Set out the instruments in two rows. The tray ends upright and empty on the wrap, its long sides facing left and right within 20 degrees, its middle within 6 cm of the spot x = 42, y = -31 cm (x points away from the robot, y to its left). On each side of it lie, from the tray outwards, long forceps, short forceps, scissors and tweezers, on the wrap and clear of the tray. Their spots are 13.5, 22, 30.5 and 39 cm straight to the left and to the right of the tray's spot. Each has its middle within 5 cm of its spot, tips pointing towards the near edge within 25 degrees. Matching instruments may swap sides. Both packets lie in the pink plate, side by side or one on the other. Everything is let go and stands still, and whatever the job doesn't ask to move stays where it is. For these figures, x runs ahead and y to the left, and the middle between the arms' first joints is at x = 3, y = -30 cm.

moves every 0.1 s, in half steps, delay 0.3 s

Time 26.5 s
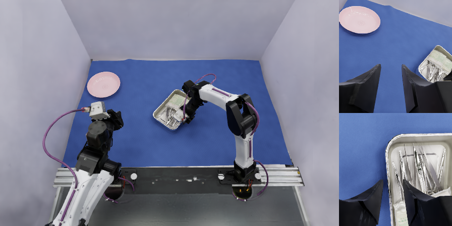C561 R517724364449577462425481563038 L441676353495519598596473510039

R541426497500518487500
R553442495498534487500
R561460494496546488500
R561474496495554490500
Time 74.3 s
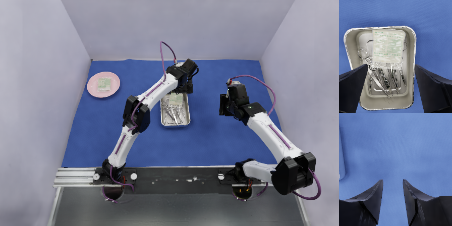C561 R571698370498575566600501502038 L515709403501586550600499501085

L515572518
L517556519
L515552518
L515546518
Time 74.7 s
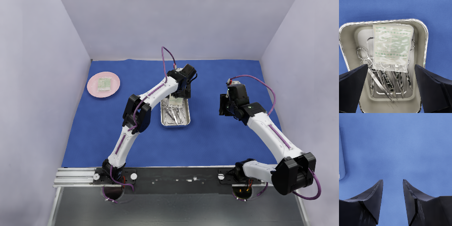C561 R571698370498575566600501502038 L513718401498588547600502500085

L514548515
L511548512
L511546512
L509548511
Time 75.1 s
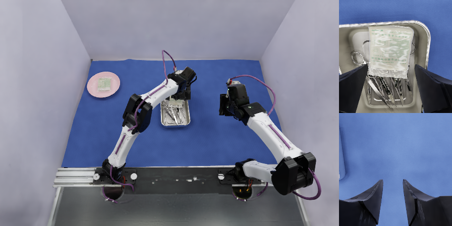C561 R571698370498575566600501502038 L514722401499588548600501500085

L511548512
L511544512
L509542510
L507540509
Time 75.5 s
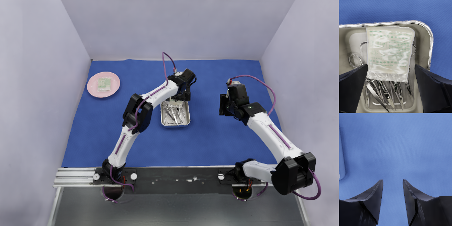C561 R571698370498575566600501502038 L514725402499588548600501500085

L506540508
L506538506
L506538506
L504534506
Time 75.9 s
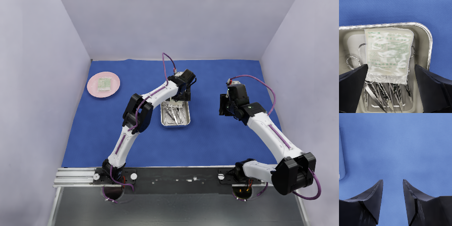C561 R571698370498575566600501502038 L514725402500587549600500500085

L503524503
L501512503
hold
hold
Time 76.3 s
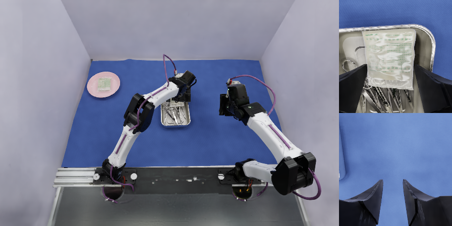C561 R571698370498575566600501502038 L515730403499588548600501499085

hold
hold
L500500500500500500460
L500500500500500500460
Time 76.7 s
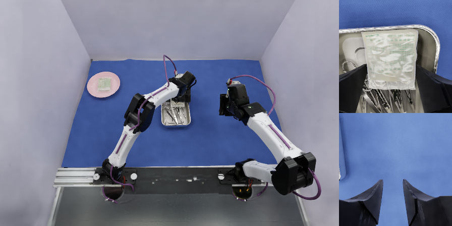C561 R571698370498575566600501502038 L515730403500588548600501499085

L500500500500500500460
L500500500500500500460
L500500500500500500460
L500500500500500500460
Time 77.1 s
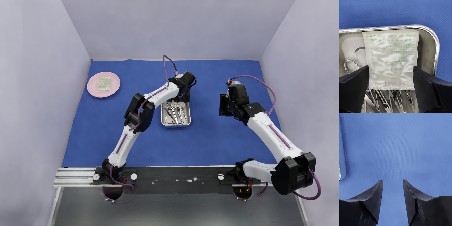C561 R571698370498575566600501502038 L515730403500588548600500499073

R500500500500500500494 L496478492
R500500500500500500494 L492458487
R484506509496500499500 L488430481
R466512520494500500500 L483402475
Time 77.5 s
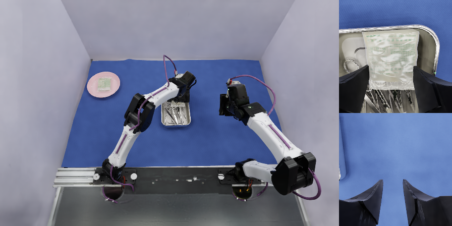C561 R571698370498575566600501502037 L515730403500588548600500499073

R459512526492500499500 L482388473
R441508537492502499500 L479366476
R430502543493504502500 L475352481506498496490
R426504544493504502500 L472352482506498496490
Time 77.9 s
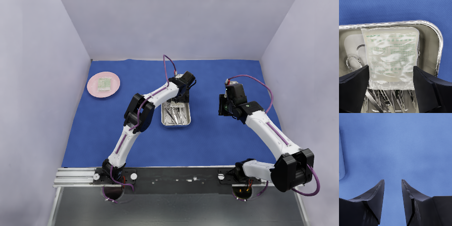C561 R568702371498578562600499504033 L513728401499589546600502498073

R427512540489504501500 L446374492506498496490
R433514536487506500500 L420400500505496498490
R430514537487506500500 L396424506
R452508523492506499500 L416444503
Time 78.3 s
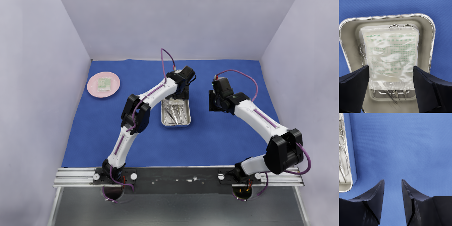C561 R557704378497581558600500505033 L512715399500588547600501499073

R453510520490506499500 L424454505504500499490
R450510521488504498500 L432458508505502498490
R436510533488504498500 L420458510506502496490
R448512522490502499500 L438450514510502495490
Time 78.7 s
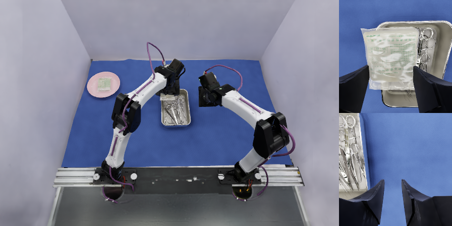C561 R547707383497584554600500504033 L497711402497589545600502503073

R451516515486504497500 L431446521513500494490
R451516515484504497500 L433448521513502494490
R434514526484502497500 L423454520510502495490
R449514514486502497500 L439456517510502497490
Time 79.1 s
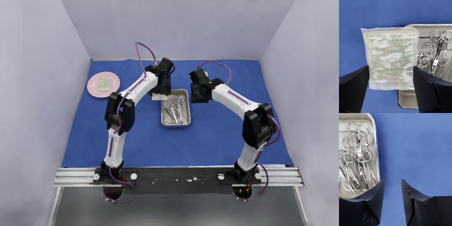C561 R538710389498587549600500504033 L485711403496590544600502505073

R457518502484502497500 L433458521510502497490
R465514498484502497500 L433460521510502497490
R454510510485502499500 L423462522510502497490
R461510501487500500500 L437458518511502498490
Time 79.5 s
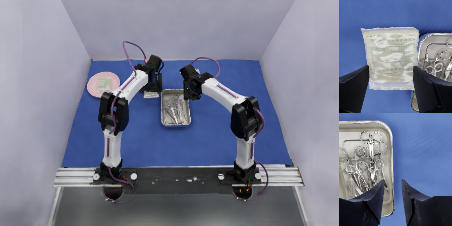C561 R530713395498589545600500504033 L474711406496590544600502506073

R477510488488500498500 L435458522511502498490
R493506478488500498500 L437460523511504498490
R496498482492500499500 L427462528511504498490
R494496487 L440462521511504498490
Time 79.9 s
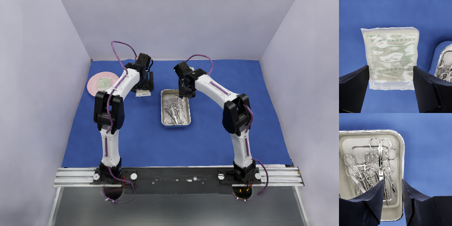C561 R524714398499591543600500504033 L463712409495590543600502508073

R494500487 L435468524509502499490
R496500488 L438472525509504499490
R495500490 L428474530509504499490
R496500492 L441476528509504499490
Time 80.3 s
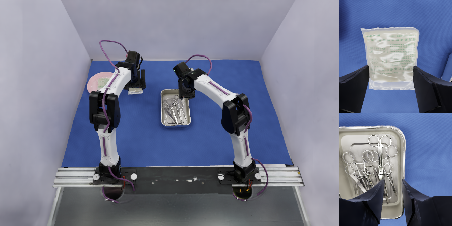C561 R524714397499591541600500504033 L452712412495589544600501509073

R498502495 L436478533509502499490
L438480540509504499490
L429480545509504499490
L442476539509504499490
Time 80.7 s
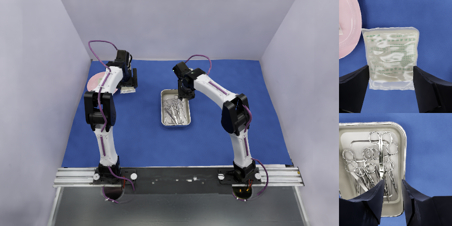C561 R524714396499592539600500504033 L441713414495590544599501510073

L438478538508504501490
L439478536508504501490
L429478541508504501490
L441480530506504500490
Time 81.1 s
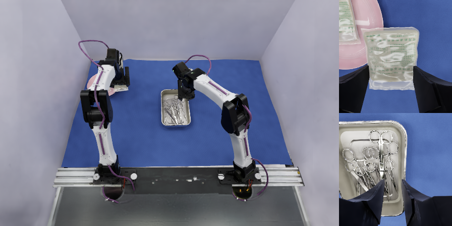C561 R524714396499592539600500504033 L430714419495589544599500511073

L436482526
L441482524503504499490
L442480527
L442482520
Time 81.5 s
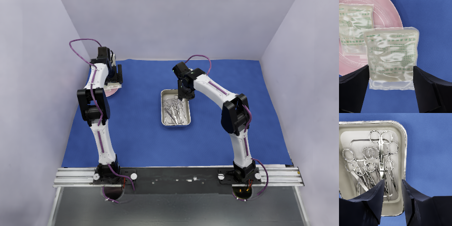C561 R524714396499592539600500504033 L419716424494588546599500512073

L452484511
L465480509
L476478509501504498490
L481478506
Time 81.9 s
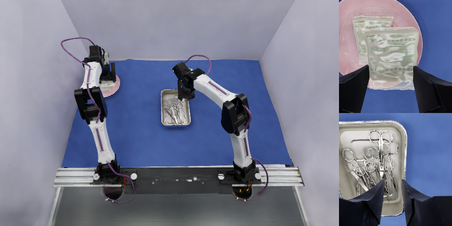C561 R524714396499592539600500504033 L409717428494588547599500513073

L484478503
L484478503
L484478503
L484478503
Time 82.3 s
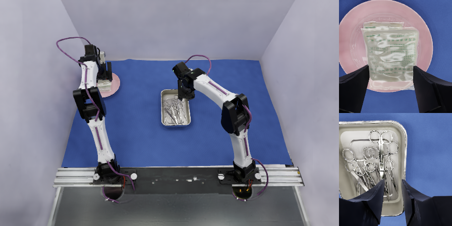C561 R524714396499592539600500504033 L405717430495588547599500512073

L487478502
L491478501
L496476499
L501476496
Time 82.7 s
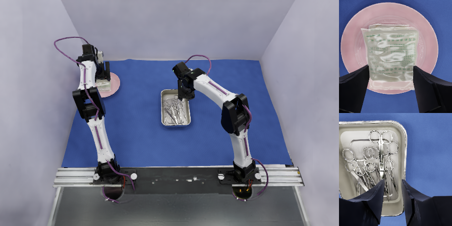C561 R524714396499592539600500504033 L402717431495588547599500512073

L503474499
L503474499
L503474499
L500476500
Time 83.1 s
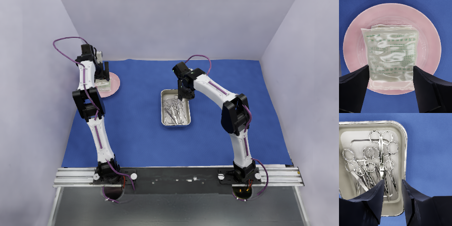C561 R523714396499592539600500504033 L402718431495588546599500512073

L501484498
L501488498
L501494498
L500494500
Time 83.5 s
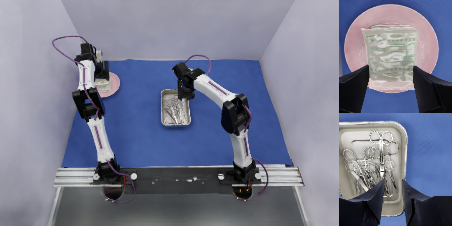C561 R523714396499592539600500504033 L402715431496588547599499511073

L500492500
L499492502
L499492502
L499494502
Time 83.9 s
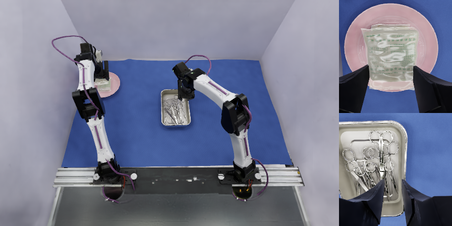C561 R523714396499592539600500504033 L402715430496588547599499511073

L499494502
L499494502
L499494502
L499494502
R476510509501504498484 L500516500
R452520517501508498484 L498536499
R449538518501508498489 L499552497
R461546510500506500500 L497552501
R484542499 L495540507508498503490
R494530506504506501500 L494520511509498503490
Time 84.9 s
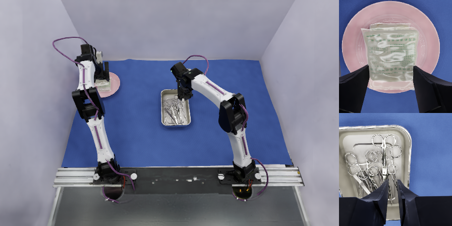C561 R518718399499592539600500502017 L402720429497589545599498511072

R495528509506506502500 L496508511509498503490
R497528508504504499500 L496500511508498503490
R497524508 L496502505506498502490
R497520508 L497506501
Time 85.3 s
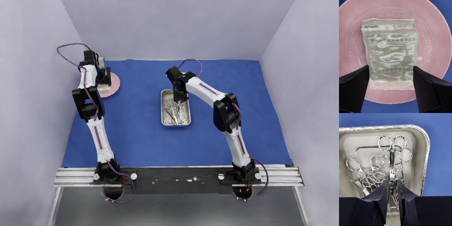C561 R517724398500593538600499501017 L402726429497589545599498511072

R495514507 L498508499
R498516506 L499504497
R498516506
R499518504 L499502497
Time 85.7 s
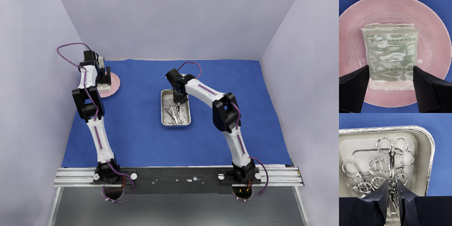C561 R517728398500592538600499501017 L402727430496588547599499511072

R499514502
R499508502
R499506502
R499506502
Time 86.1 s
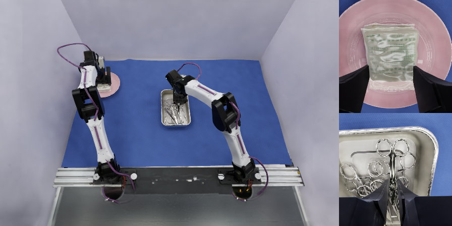C561 R516730398500592539600499501017 L402727430496588547599499511072

R499506502
R499504502
R500504500
R500504500
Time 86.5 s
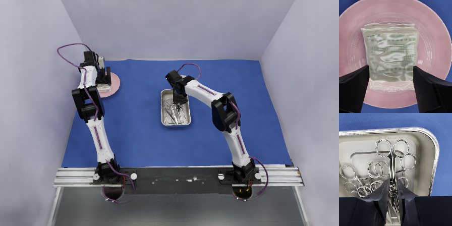C561 R516730399500592539600499501017 L402727430496588548599499511072

R501504498
R501504498
R501504498
R501504498
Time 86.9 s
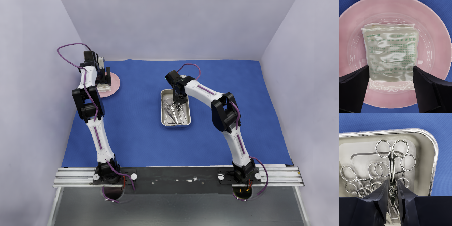C561 R516730399501592540600499500017 L402727430496588548599499511072

R501504498
R501502498500500500483 L500500500500500500515
R500500500500500500483 L502500501500500500515
R497500497499500502491 L501498503500500500514
R497500497499500502492 L501494503
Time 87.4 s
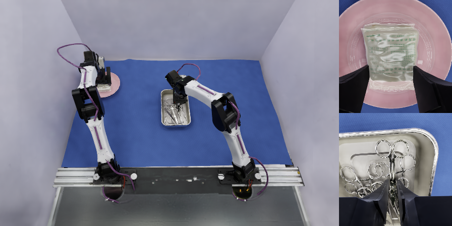C561 R517730399502591540600498500010 L402727430496588548599499511073

R498498499500500500492 L501466498
R498496499 L501440492
R499470497 L510408482
R498446495499500502492 L519378477502498501500
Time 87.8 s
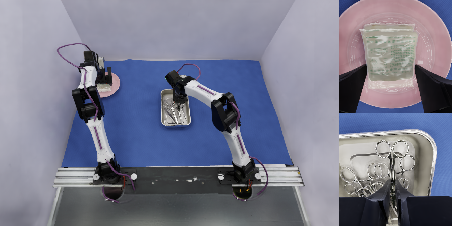C561 R517730399502591541600499499010 L402727430496588548599499511086

R499420496501500503492 L543396466502494501500
R499396497506498502492 L567428460500492500500
R499384497508498503492 L584470453496492499500
R523390495508498503492 L600506454491492497500
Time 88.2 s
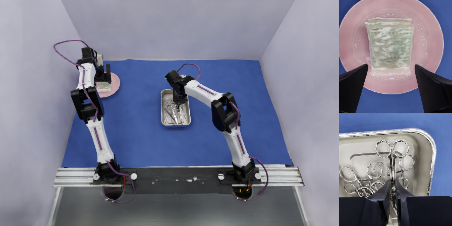C561 R517728399502592540600498499010 L402714427494587548599499513086

R549396492509498503492 L597520464492490497500
R572400489509498503492 L589518469496488499500
R592408492509498503492 L583510469500486500500
R599416507513498506492 L581500473504484501500
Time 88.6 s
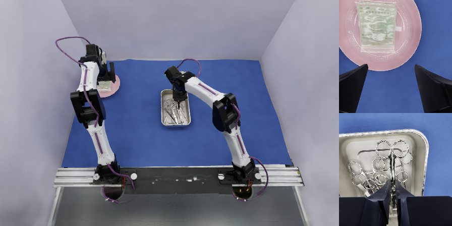C561 R517722398502592540600498499010 L416710418494589545599499516086

R602434510512496508492 L583496474504484501500
R566444510510494508492 L559498489504488501500
R558448510511492510492 L558504484502488501500
R558450510513490511492 L560510479500486500500
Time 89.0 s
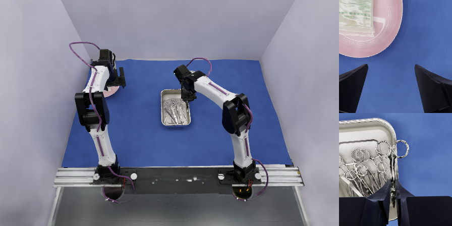C561 R532717395505592539600495497010 L429711411491590543598499522086

R578454502511490510492 L573514466497486501500
R563446509514492509492 L558508478499490502500
R562446517518492510492 L565504478500490500500
R561454515518490510492 L562508473499488502500
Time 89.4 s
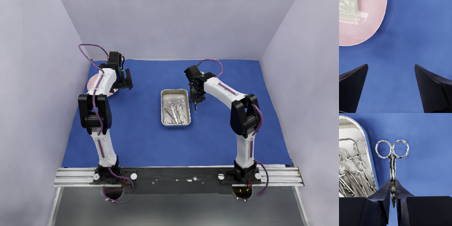C561 R543719393505593537600495498010 L438711407489590542596499527086

R575464505514490509492 L572512463497484501500
R558458510514492509492 L556510473497488501500
R560456516516492508492 L563510471497490501500
R559460514518490508492 L559512465495486502500
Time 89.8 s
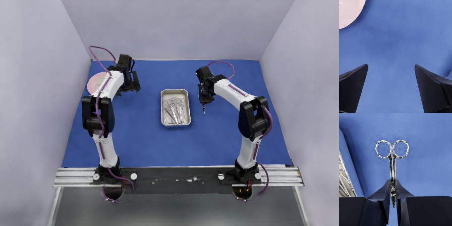C561 R554719392505592538600496498010 L448711403487590542595499531086

R573466508516488508492 L567514453492484504500
R560462510516490508492 L554514459492488504500
R562460517518490508492 L557514456492490504500
R560462516519488507492 L554516453492486506500
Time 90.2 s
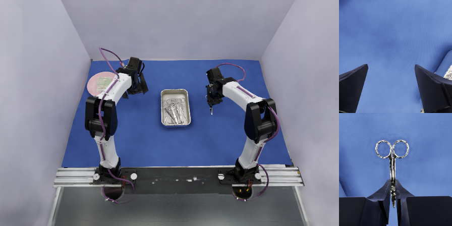C561 R565721391504592538600497498010 L458711400487590542593497535086

R573468510519488507492 L564516450492484506500
R559464514517492506492 L549514458492488506500
R554462516517490506492 L554514455490488505500
R545462518520488505492 L551516456491486507500
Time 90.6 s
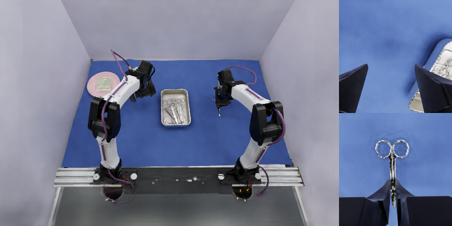C561 R576723390503592539600498498010 L469712395486590541592497539086

R552466514519488507492 L563516452491484507500
R543464511518490504492 L578516451491486507500
R523456519518492504492 L579516455491486507500
R503452522518490504492 L564522463490484509500
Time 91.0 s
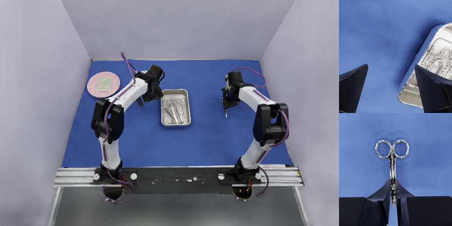C561 R585725389503592540600498498010 L478712388484591539590497544086

R495452520518490504492 L547526468490486511500
R496452518516490503492 L535526472490488511500
R496452518516492503492 L527524478492490512500
R496456518514494503492 L522522480492492512500
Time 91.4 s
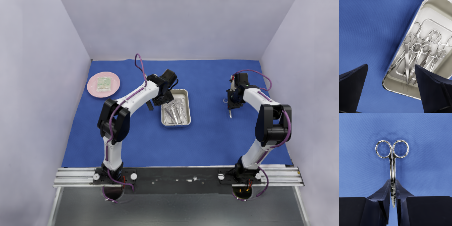C561 R589725389503591541600498498010 L491712383484591538588495548086

R497470514509496503492 L519522483492494512500
R499486510506498502492 L516522484492496512500
R501494509 L513522486494496513500
R501494509 L513522486494496513500
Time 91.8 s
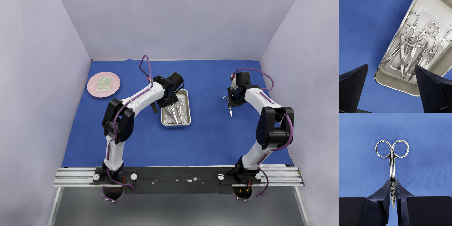C561 R588720391500589546600499501010 L495712380483592536586495551086

R504496508 L513522486494498513500
R504498506 L511522487494498513500
R504502501 L506522489494500513500
R503504499 L501522492494500513500
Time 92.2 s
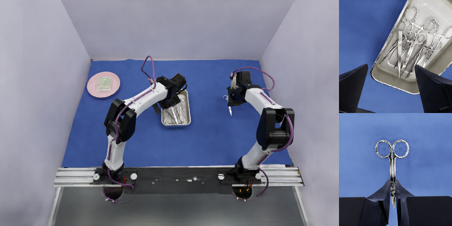C561 R588719392499588547600500503010 L498712379483592535584495553086

R503504499 L499520496494502513500
R501504498 L499520496494502513500
R501504498 L499520496493502514500
R501504498 L498522495493502514500
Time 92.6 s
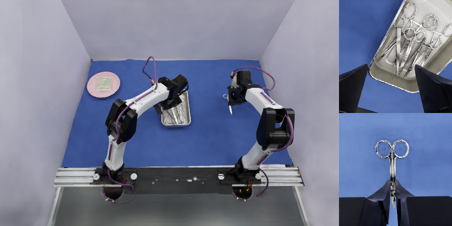C561 R588719392499588548600500502010 L499712378483592535584495554086

R501504498 L498522495494502513500
R501504498 L494516492495502509500
L495502496
L497494501
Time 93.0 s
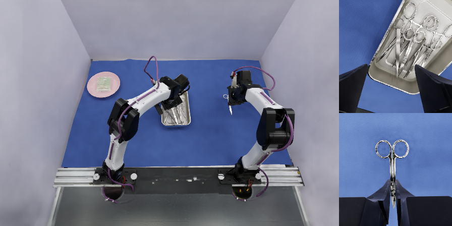C561 R588719392499588548600500502010 L499714378479592533584500554086

L501494503
L501496503
hold
hold
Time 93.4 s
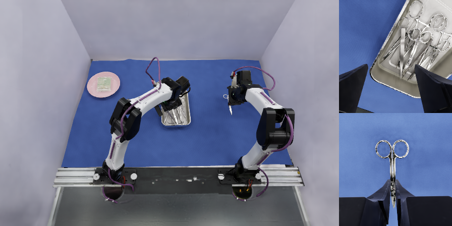C561 R588719392499588548600500502010 L498715377477592532584503554086

hold
R501524498 L502500501501500498460
R501546498 L502502501501500498460
R499564497 L502504501501500498460
R501578492 L502506501501500498474
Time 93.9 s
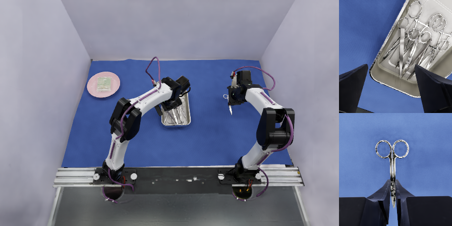C561 R588719392499588548600500502010 L498715377477592532584502554074

R500564494 L505514504501500498479
R501546498 L509524505500500500490
R499526502 L516542510500502500500
R499516502 L519556511
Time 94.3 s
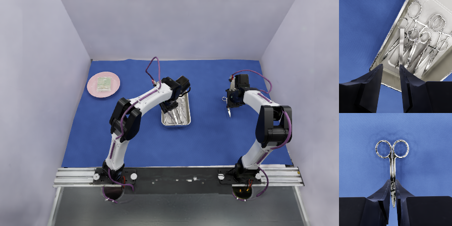C561 R588728391499589546600500502010 L499715378478592533584502554022

R499514496 L521564512
R499514491 L517554506497504501500
R500516487 L511548504
R500516487 L506542500
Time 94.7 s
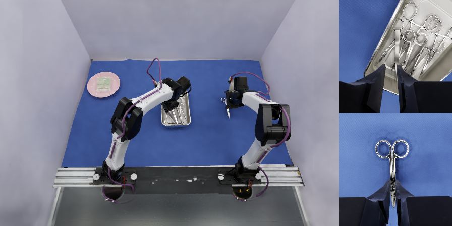C561 R588729393499587549600500502010 L501719379478592533585501553022

R500514487 L505544498
R500510494 L501546496
R499504496 L501546496496502505500
L500540494496502505500
